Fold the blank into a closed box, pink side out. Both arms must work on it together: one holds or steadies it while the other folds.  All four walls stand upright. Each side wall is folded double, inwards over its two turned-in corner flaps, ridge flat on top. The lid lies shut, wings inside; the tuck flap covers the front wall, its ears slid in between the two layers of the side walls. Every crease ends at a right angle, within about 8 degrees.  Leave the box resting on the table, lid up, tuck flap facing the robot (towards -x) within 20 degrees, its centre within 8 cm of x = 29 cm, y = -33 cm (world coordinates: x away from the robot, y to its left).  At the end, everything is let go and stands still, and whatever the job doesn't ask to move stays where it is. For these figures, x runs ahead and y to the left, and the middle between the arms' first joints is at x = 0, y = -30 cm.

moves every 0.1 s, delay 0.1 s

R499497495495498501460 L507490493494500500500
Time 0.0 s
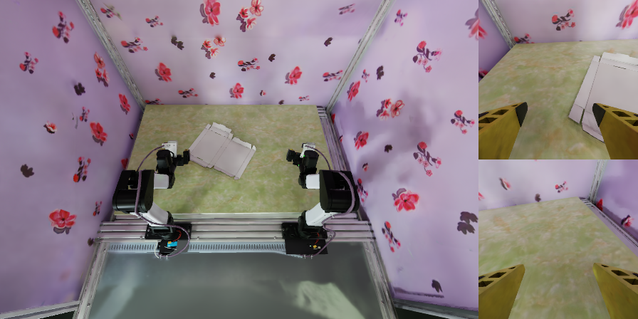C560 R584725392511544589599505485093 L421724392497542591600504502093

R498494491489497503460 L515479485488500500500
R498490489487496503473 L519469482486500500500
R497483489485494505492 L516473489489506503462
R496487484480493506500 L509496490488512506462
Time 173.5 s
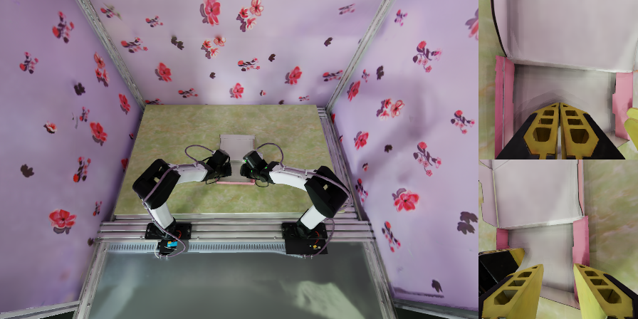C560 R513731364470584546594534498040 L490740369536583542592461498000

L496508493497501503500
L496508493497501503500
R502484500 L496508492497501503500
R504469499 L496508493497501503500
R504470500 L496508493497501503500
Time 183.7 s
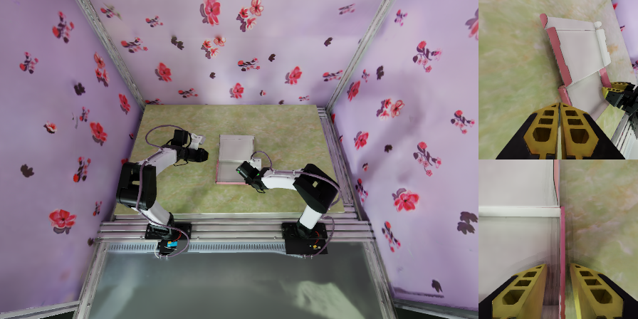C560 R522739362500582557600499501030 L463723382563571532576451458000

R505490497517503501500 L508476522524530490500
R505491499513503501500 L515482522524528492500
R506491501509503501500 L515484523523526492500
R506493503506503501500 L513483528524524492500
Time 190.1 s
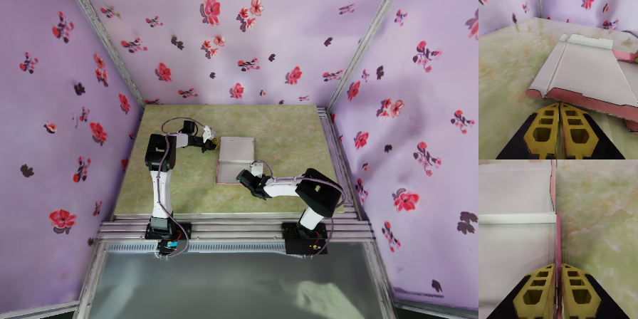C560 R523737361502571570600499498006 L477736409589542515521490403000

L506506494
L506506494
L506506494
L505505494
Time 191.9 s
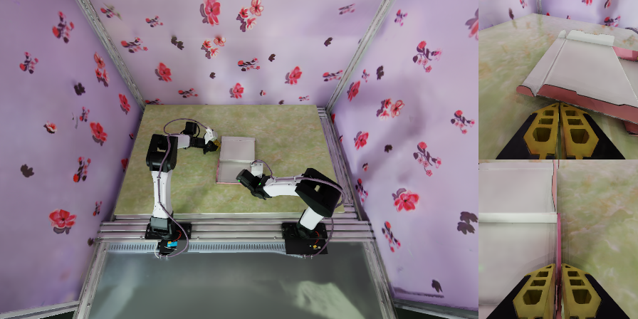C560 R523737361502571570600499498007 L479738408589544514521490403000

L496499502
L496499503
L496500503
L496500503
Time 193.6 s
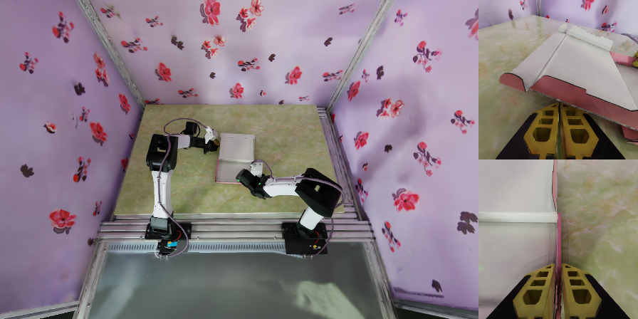C560 R522737361501572570600500499007 L480737408590541514521485403000

R502501499 L512467500489493485500
R503501499 L511463499484492486500
R503501499 L509462498482492487500
R504501499 L506464494479492490500
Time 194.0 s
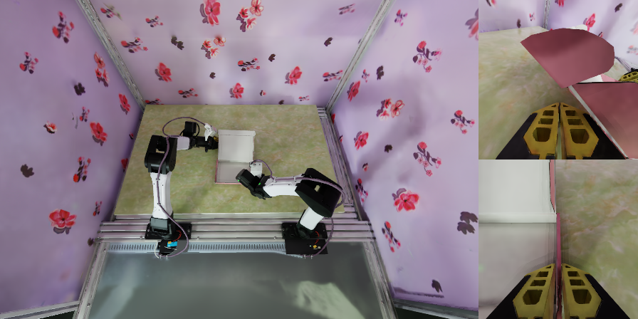C560 R522736361500571570600500499007 L482728407594532516526468409000

R504501499 L503467490478492492500
R504501499 L502471486476492493500
R503501500 L501475482475493494500
R502500500 L501481478474492496500
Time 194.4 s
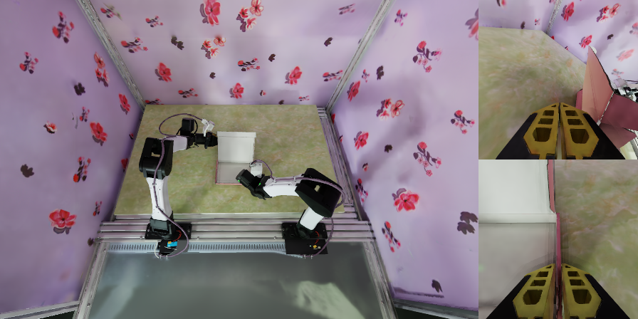C560 R522737361501572570600500500007 L482717404595528517529447420000

R502500500 L501485476473492497500
R502500500 L501490474473492498500
R502500500 L501496477475493499500
R502500500 L500502481477493500500
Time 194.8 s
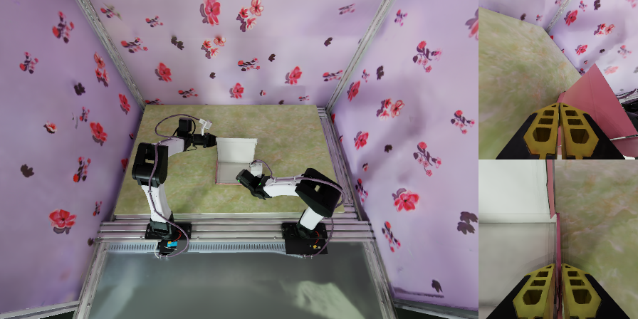C560 R522737361501572570600500500007 L482709396595527516531429436000

R502500500 L500507488483494501500
R502500500 L500509490486495502500
R502500500 L500510492488495502500
R502500500 L500509491489495503500
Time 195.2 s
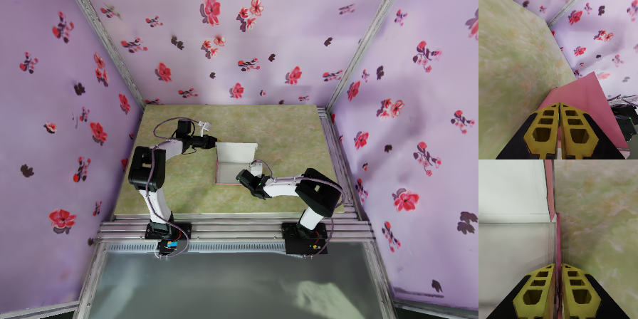C560 R522737361501572570600500500007 L482707391595528515531420450000

L500509492490495503500
L500508492491495503500
L499509493491494503500
L499510495492494503500
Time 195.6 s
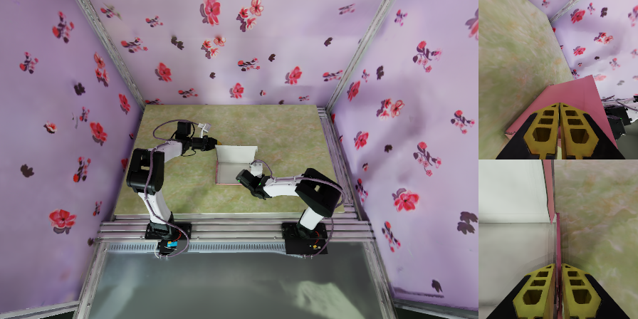C560 R522737361501572570600499500007 L483707388595528514532415458000

L499510499495495503500
L500509502497496503500
L500508503499497503500
L500508503500497503500
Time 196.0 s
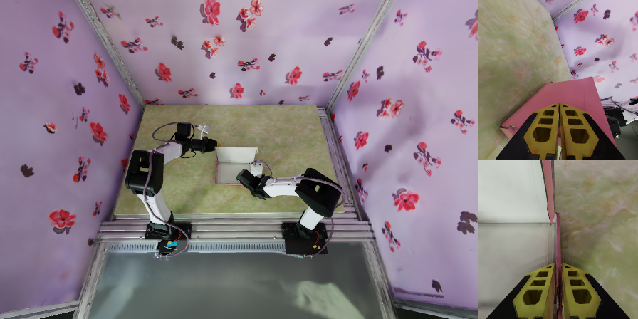C560 R522737361501572570600499499007 L482707386595529514532413463000

L500508503500497504500
L499508503500497503500
L499506503500498502500
L499504502
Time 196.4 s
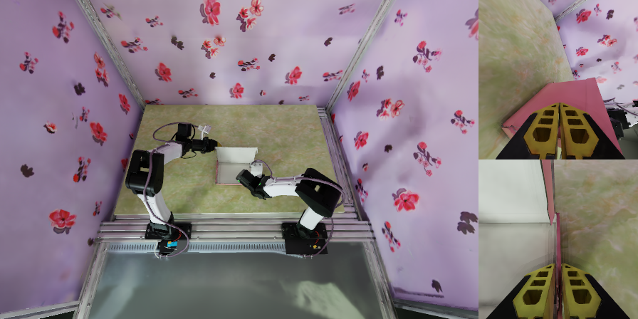C560 R522737361501572570600499499007 L483709386594531515535413464000

L499501502
hold
hold
hold
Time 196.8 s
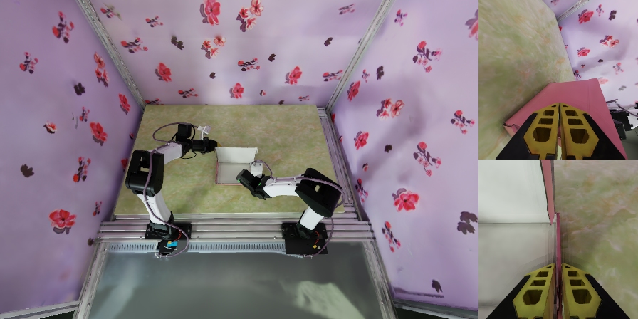C560 R522737361501572570600499499007 L482709387593532516536414465000

R500499500500500501529
R500499500500500501529
R499499500500500501516
hold
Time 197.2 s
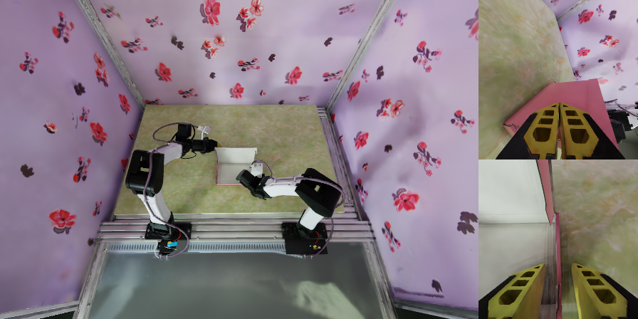C560 R523737361501572570600499499034 L482709387593532516536414465000

R498499501
hold
R498493496
R498486492
R499470483
R499458475
R497466479498492497511
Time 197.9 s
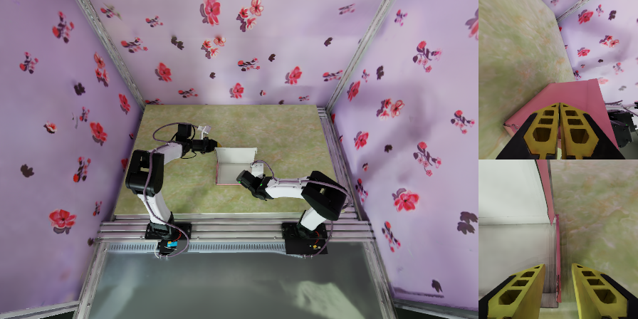C560 R522732358500572570600501500034 L482709387593532516536414464000

R497479488497485494511
R499495492494479490506
R495503492492473488500
R494505491491470488500
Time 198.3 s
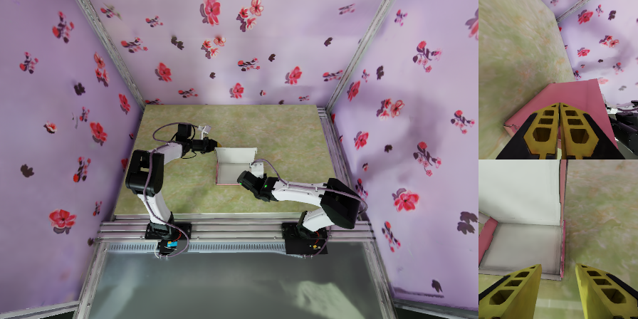C560 R521723354493571570599500511045 L482709387593532516536414464000

R492506490491468488500
R490506489491467489500
R489505488491467489500
R488505487491466490500
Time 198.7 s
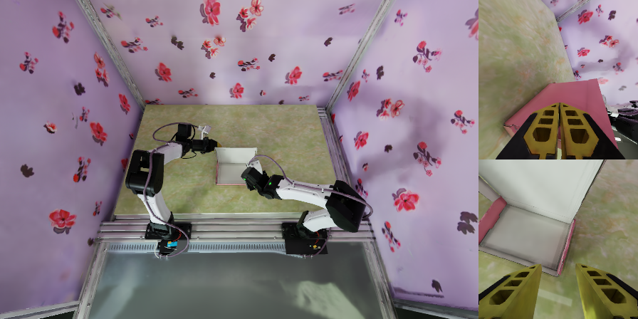C560 R520724353484577562593492535045 L482709387593532516536414464000

R487503487491466491500
R486500489492466492500
R484496490492466494500
R481492491493465495500
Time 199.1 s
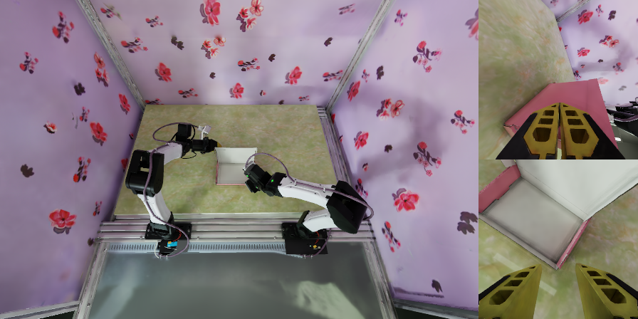C560 R520726350477584550579486559045 L482709387593532516536414464000

R480492491492465495500
R481494490492465495500
R483498489491465494500
R485502488490465493500
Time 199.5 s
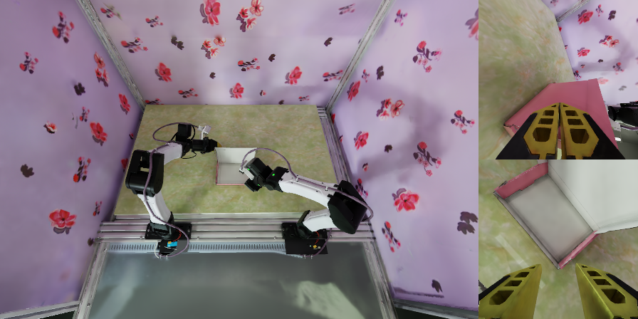C560 R518723349470587539559485579045 L482709387593532516536414464000

R485503486490465493500
R485501486490465493500
R486501486490465494500
R487501487489466494500
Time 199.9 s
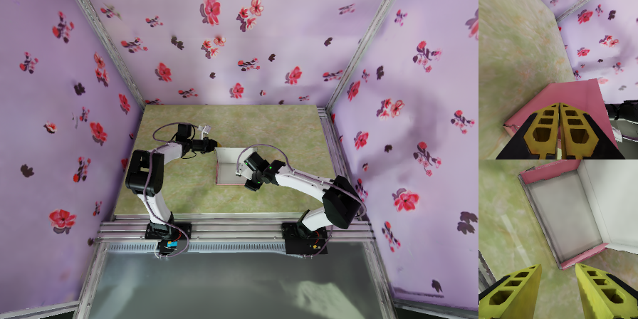C560 R516723347469592525534486593045 L482709387593532516536414464000

R488501486489466494500
R489509488489474496500
R491514490489482499500
R493518492489489500500
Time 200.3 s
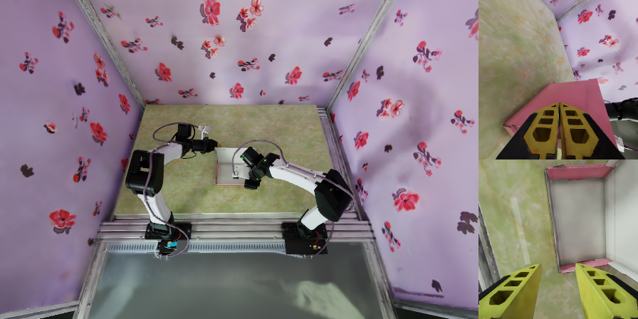C560 R514724346471595513509490599045 L482709387593532516536414464000

R493512494491492502500
R491510495492494503500
R491509496492495503500
R491512496492495503500
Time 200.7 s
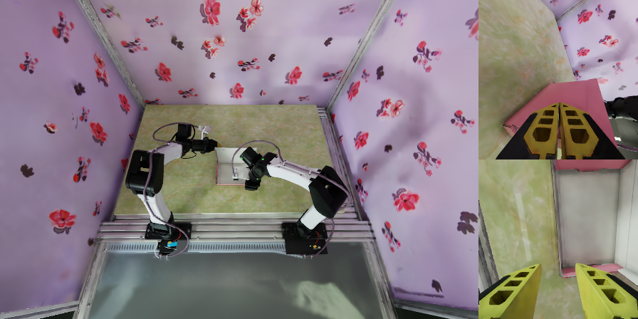C560 R514727346473596508505494600045 L482709387593532516536414464000

R490513497492495503500
R489511498493495504500
R488510499493496504500
R488507500494496505500
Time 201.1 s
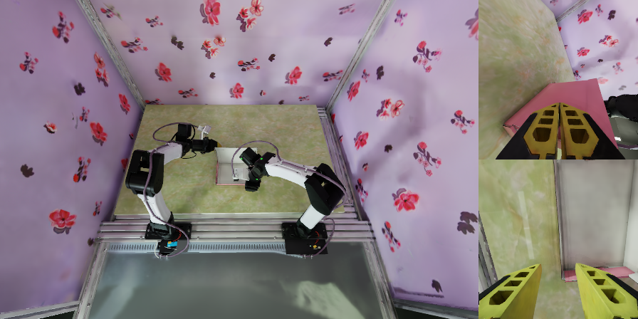C560 R515730345474597504505497600045 L482709387593532516536414464000

R487504500495496505500
R487502500496496506500
R486501500497496506500
R487501500497496506500
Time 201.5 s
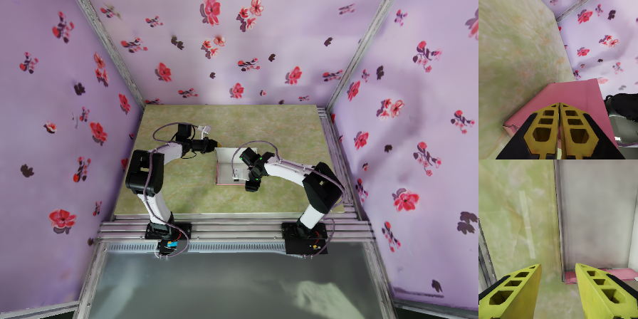C560 R515731345475597502505499600045 L482709387593532516535414464000

R487501499496496505500
R489501499497496505500
R491499500498497504500
R495498500499498503500
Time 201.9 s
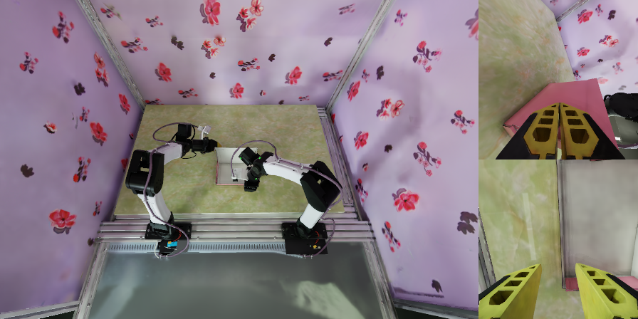C560 R513732345472596499502501600045 L482709387593532516535414464000

R497498500
hold
hold
hold
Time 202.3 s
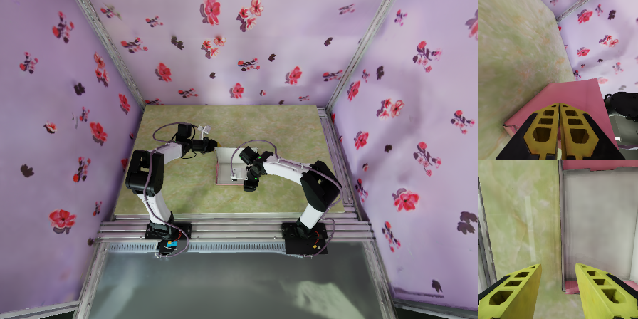C560 R511732345469595498501502600045 L482709387593532516535414464000

hold
R501506501499501499486
R501509502498501499486
R501512503497501499492
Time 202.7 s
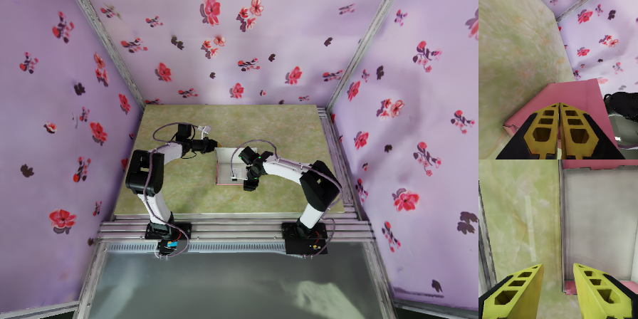C560 R512732345470595498501503600036 L482709387593532516535414464000

R500508502
R499506502
R499505502499499501500
R499507502498499501500
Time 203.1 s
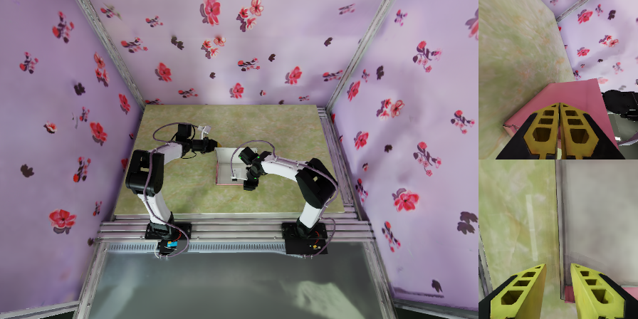C560 R512735346471596496502505600032 L482709387593532516535414464000

R500509502
R500506501
R499503500
hold
